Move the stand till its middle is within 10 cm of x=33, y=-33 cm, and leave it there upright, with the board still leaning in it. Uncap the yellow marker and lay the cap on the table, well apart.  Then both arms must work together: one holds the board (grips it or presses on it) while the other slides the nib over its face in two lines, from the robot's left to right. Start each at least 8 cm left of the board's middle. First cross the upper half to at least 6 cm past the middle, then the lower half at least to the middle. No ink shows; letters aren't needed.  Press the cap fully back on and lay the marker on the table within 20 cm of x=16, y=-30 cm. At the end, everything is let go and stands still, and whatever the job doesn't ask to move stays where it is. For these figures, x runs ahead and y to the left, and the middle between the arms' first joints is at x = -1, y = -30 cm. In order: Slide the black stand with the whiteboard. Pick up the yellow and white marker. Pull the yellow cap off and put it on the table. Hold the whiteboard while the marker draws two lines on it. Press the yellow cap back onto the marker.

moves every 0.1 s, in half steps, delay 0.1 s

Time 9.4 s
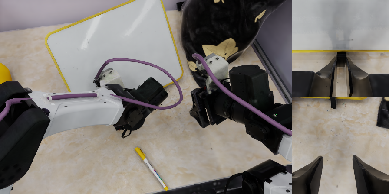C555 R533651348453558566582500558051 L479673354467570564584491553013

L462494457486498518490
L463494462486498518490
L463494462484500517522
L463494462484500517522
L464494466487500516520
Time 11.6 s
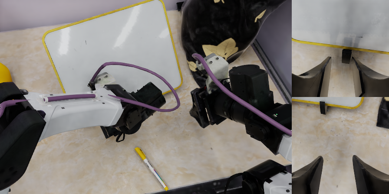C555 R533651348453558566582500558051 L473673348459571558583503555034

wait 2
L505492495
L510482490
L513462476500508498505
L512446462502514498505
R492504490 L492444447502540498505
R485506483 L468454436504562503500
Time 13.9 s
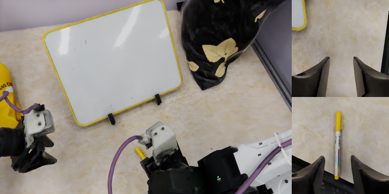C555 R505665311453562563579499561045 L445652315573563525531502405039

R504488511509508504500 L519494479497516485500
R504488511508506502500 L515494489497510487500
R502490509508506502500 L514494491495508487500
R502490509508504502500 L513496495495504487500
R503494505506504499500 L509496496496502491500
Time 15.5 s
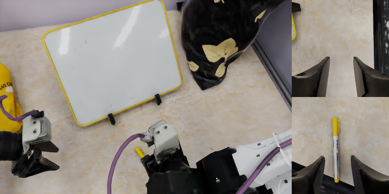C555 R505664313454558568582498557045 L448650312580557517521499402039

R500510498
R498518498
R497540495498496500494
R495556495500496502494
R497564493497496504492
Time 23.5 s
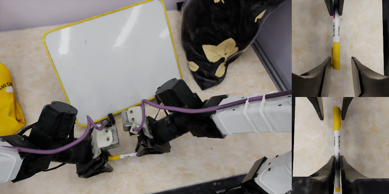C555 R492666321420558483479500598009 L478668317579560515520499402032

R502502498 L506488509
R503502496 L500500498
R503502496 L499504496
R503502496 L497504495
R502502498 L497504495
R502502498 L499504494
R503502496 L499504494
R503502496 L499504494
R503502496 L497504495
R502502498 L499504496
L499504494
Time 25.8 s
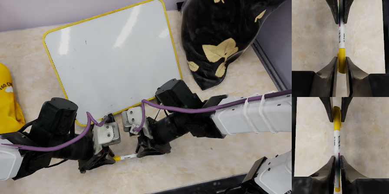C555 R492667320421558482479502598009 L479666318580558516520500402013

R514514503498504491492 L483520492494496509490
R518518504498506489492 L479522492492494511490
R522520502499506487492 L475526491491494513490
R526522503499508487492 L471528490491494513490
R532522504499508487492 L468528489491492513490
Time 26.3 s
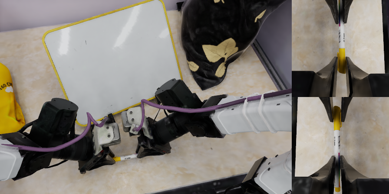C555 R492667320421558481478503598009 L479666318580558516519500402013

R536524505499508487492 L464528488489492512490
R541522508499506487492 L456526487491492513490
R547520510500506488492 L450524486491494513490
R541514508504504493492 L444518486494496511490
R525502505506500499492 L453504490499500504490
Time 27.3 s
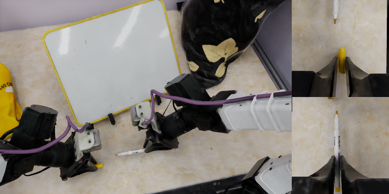C555 R497666324420558483481501598009 L466671315578561517524497403013

R515506485 L460516496509506494490
R513510484 L480506500509508496490
R513510486 L486506497507508497490
R513510486 L492504500505506497490
R513510486 L494504499
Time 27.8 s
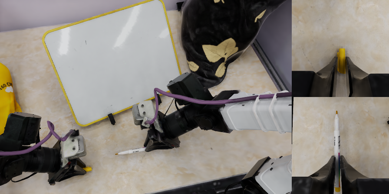C555 R498665324420557483480501598009 L459675314579559518522499403013

R511508488 L496502499
R505504495 L496502499
L496502499
L496502499
L496502499
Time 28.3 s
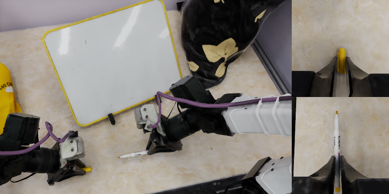C555 R499666322420557482479501598009 L459675314580558517521500402013

hold
hold
hold
hold
L498502500498498502514
L498502500498498502509
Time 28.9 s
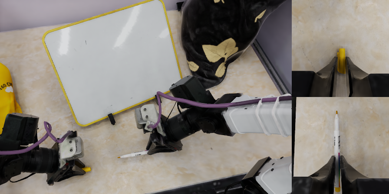C555 R499666322420557482479501598009 L459675314580557517521500402013

L498502500500500502508
hold
hold
hold
R500486500495506497492 L498490502
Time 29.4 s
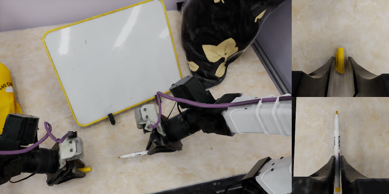C555 R499666322420557482479501598009 L459675313580558516521499402022

R500470500491514496492 L494480501
R495432505479534492492 L485454503500498500507
R487394516472552488492 L480428508498498498507
R464372537465570483492 L468398536494494491510
R451374547455580479492 L462384555485492483505
R441396557447588471492 L453378572473490474507
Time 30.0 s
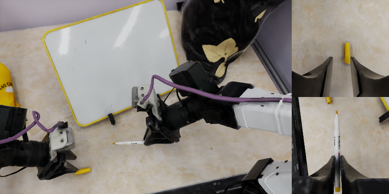C555 R496651325419557492499513599009 L453666317579558521526499403031

R436414562443592468492 L450380575462490466500
R431422567441596467492 L450378575457490461506
R431420569445596468492 L452372574458490457500
R433416570447598471492 L456366573458488455506
R433414570449596471492 L458362573456486454500
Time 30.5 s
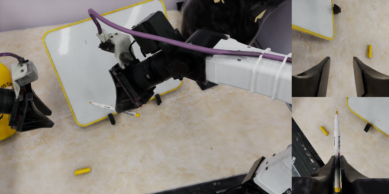C555 R480631337428569509547538580009 L439645340584549522537477410039

R440424565451592471492 L469380573458486455505
R445436560453588470492 L479398573458486455500
R462470554461570473492 L500442567459486459500
R477498544468556475492 L516476569463486462500
R498522528480536478492 L524494554470488469500
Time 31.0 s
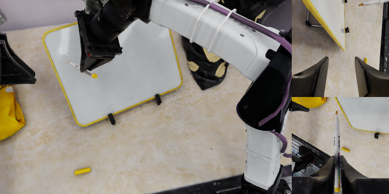C555 R463615352442579518578549539009 L430631359590536522538453421044

R507524524489524483492 L525494548481492476500
R512514519498516489492 L523484535493496482500
R509500514503512495492 L521474525500498488500
R507494516505512495492 L521470517504500491500
R505494515505510495492 L518470512506500491500
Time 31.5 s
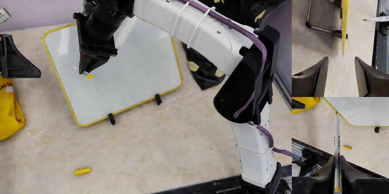C555 R462619353449585515584546528009 L430634365592532523538439430044

R505494515507510495492 L518470510506502491500
R503494517507510497492 L516472510506502491500
R503496515507508497492 L515474507506502493500
R502496511504506499492 L511482504503502495500
R501496506 L506492501
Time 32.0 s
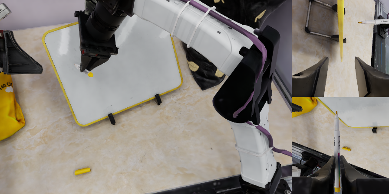C555 R463619354451585519586544526009 L432632366593528523536439429044

L500496500
hold
hold
hold
hold
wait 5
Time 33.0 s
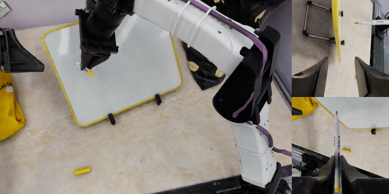C555 R463618355452585520587543525009 L433630366594527523535439428044

L507506504
L517510508
L538518514500500502488
L558526518500500502488
L562520515502500502487
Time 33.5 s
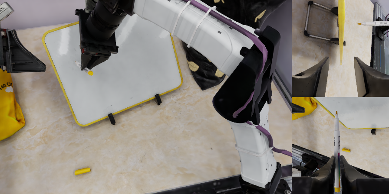C555 R463618355452585520587543525009 L435633367594527523535438430037

L551504519507500504495
L527490520511496504500
L507488516511494506500
L501492506507496506500
L502494502505498505500
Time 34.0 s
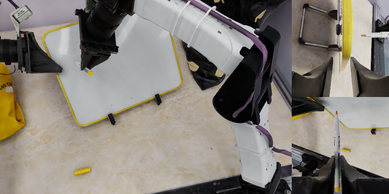C555 R463618355452585520587543525009 L443635369594526521533437430029

L502494500505498505500
L502494500505498505500
L502496498505498505500
L502496498503498505500
hold
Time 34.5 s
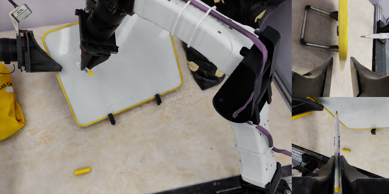C555 R463618355452585520587543525009 L443634370594526523535439429029

L500504500
L500506500
L500506498
L500504498
L500504498
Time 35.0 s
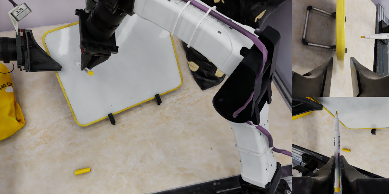C555 R463618355452585520587543525009 L443634370593528524536440429029

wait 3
L502502498498502500472
L500502498498502500472
L500502500498502500483
L500502500498500500495
L500502500498500500495
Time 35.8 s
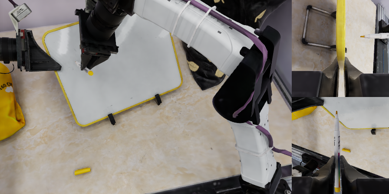C555 R463618355452585520587543525009 L443634370593528524536440429006

L500502502498500500495
R490514516
R483528533
R479532541
R479526543
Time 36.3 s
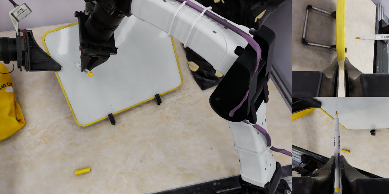C555 R462622357453586519588542523009 L443634370593528524536440429006

R483504531507498506492
R483488521509496508492
R489488522511498506492
R495488525509498506492
R512490531509498506492
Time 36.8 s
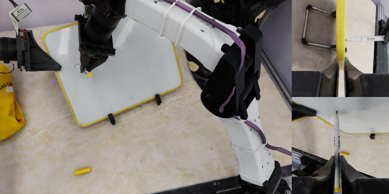C555 R461626359454587517588542523009 L443634370593528524536440429006

R525490538509498506492
R545490548509500504492
R566490556512502502492
R581490564514504501492
R588486569516506499492
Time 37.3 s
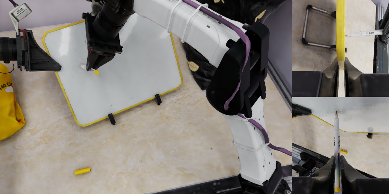C555 R466626361451586512586546523009 L443634370593528524536440429006

R586484569520504500492
R582484568520502500492
R582486566520502500492
R582484566520502500492
R585486564519502498492
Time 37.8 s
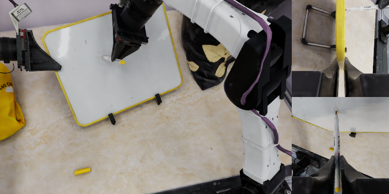C555 R480626369450586512586547522009 L443634370593528523536439429006

R587488565519502498492
R588490561519502496492
R588490559517502495492
R588490557517500495492
R589490555517500495492
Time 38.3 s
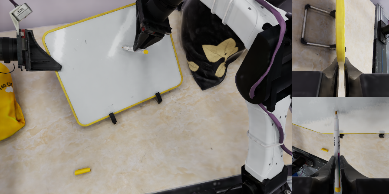C555 R494625377449585513585548521009 L443634370593528523536439429006

R576490548517500495492
R563488542515498495492
R545482521515498495492
R534474505515496495492
R503480466511496496492
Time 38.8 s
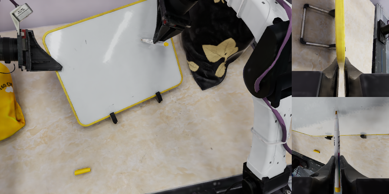C555 R505625383450585516586547521009 L443634370593528523535438430006

R479482432511496498492
R423510378511498498492
R361526341512498502492
R318550332513502505492
R300564351514508509492
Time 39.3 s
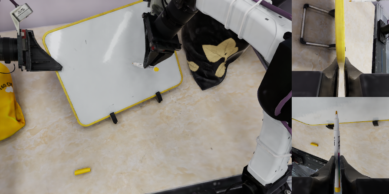C555 R495632362454588512587542527009 L443634370593528523535439430006

R336562415514518509492
R369552463514522511492
R417536516512522511492
R455530542511520506492
R478518538509514504492
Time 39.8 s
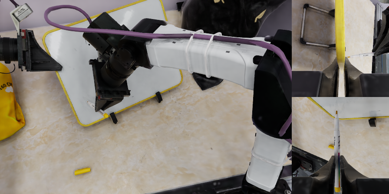C555 R468644343452586515586543528009 L443634370593528523535439429006

R486508528507510504492
R496500522505506503492
R501498523505506503492
R516498530506504501492
R532500535506504501492
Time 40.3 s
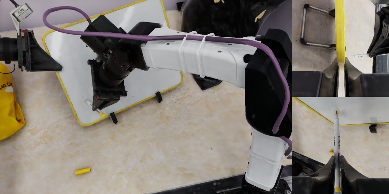C555 R467645345452586516586543526009 L443634370593528523535439429006

R552500545508504502492
R571500551510504500492
R582494558512504500492
R582488560514504501492
R580486559514502501492 L501498496
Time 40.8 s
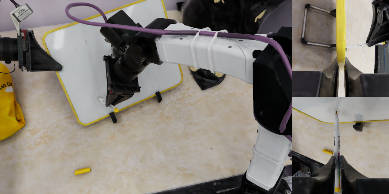C555 R476647349451586514586545523009 L443635370593528523536441428006

R580486557515500499492 L501498496
R580488555515500499492 L501498496
R585490554515500497492 L501498496
R585492552515500497492 L501498496
R586492550515500497492 L501498496
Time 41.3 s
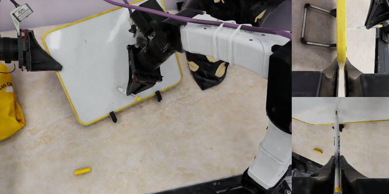C555 R489646357450585514586547522009 L443635370593528523536441428006

R575494544515498497492 L501498496
R562494535515498497492 L501498496
R551480510513498497492 L501498496
R545468489513498497492 L501498496
R534466485511498496492
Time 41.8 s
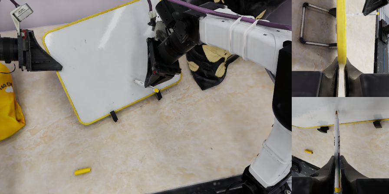C555 R500646363451585517586546522009 L443635370593528523536440428006

R524470482509496498492
R515482487507496497492
R512494490
R512494490
R512494490
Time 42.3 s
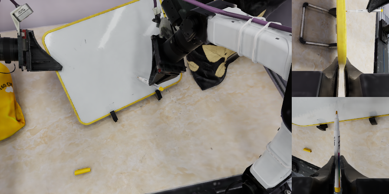C555 R502643363451585519586545523009 L443635370593528523536440428006

R510492492
R507492495
R504494499
hold
hold
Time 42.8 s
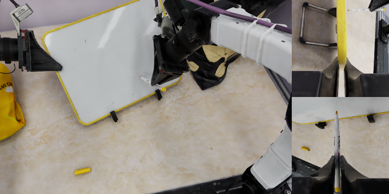C555 R504642361451585520586544525009 L443635370593528523536440429006

hold
hold
L500498500500500500527
L500498500500500500527
L500498502502500498523
L498494508508500500500
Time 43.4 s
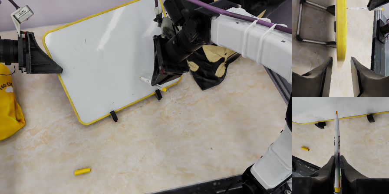C555 R504642361451585520586543525009 L443635368593528522536437431031

L500494510510500500500
L500492512510500500500
L498492512510500500500
R502494490 L487488505508502500500
R508488479500498502492 L474486499506502501500
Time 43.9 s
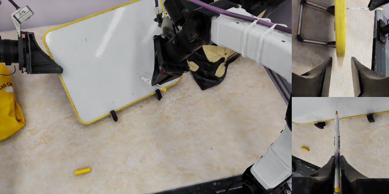C555 R504642361451585520586543525009 L443636369593528523536438430032

R509488455503484507492 L451472480508502502508
R505486434505470513492 L432464464507504504508
R490504420511444525492 L446466424511508508507
R471522414515424534492 L471470394514514513500
R458540416520410543492 L517510367518522520500
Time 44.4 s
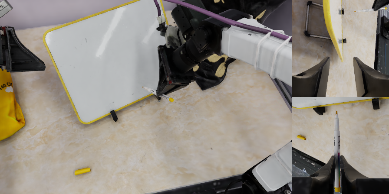C555 R507643352446583515581546536009 L433629365592530525538445425040

R446542417523402548492 L546536356527526528500
R439536418528396555492 L563574362534528534500
R433530419531394559492 L569600382541530539500
R437536418529394559492 L569618402545528540500
R442546415525394556492 L562622415549524541500
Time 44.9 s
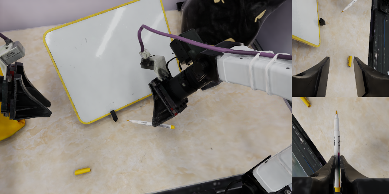C555 R502654336429569487539554574009 L444637334590539516532461414040

R450552424521410549492 L558620424549522541500
R458554436515424544492 L559614432549518539500
R470544457511450535492 L545606458540512533500
R475534474507468528492 L533602478533504527500
R480514486504482521492 L514578511523496517500
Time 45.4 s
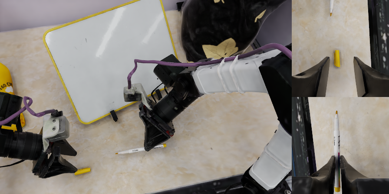C555 R497666325429558460492550586009 L458659312584554510518490402040

R480502490501488516492 L503560523516492511500
R482496488497490514492 L499530533511492506500
R485496485494492511492 L499518526507494506500
R487496483492492509492 L499514516501496504500
R488496481492492509492 L498514508499498506500
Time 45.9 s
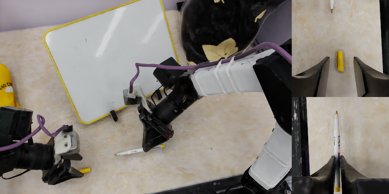C555 R496667325428556460486546588009 L459666313581556517520500402040

R491498484493494507492 L497516504497498505500
R492496488495496505492 L497516504497498505500
R497496495 L498514502497498505500
L500508502
hold
